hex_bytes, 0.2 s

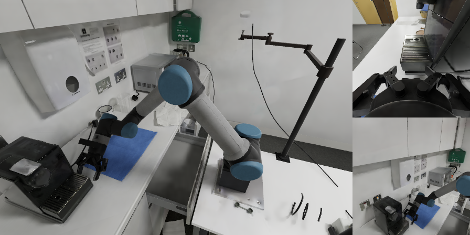R -406 651 459, -24 59 -77, -95 1 30, 85. Camera 707, 0 58 82, 100 0 0

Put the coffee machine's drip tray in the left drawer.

8067D37FF800800800000
